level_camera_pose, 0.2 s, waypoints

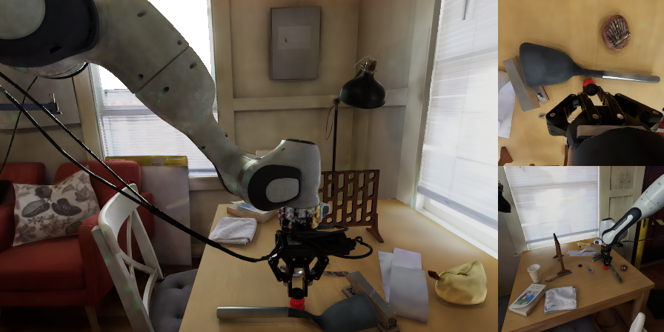R 100 408 507, 0 100 -1, -100 0 -2, 31. Camera 458, -1 22 98, 100 3 0
R525602377500600499400500498031

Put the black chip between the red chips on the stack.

R525605377500600500400500498021
